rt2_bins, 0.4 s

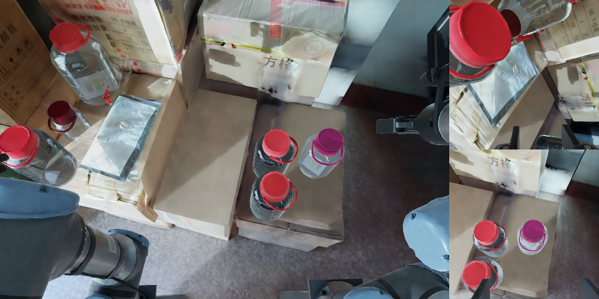R 372 -375 1273, 47 -1 -88, -1 -100 1, 87. L 388 615 1111, 64 -43 -63, 36 -55 75, 46. Camera 60 6 1832, 43 0 -90, -3 -100 -2

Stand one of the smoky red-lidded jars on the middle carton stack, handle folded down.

0 128 128 128 128 128 128 0 131 177 95 86 127 153 169
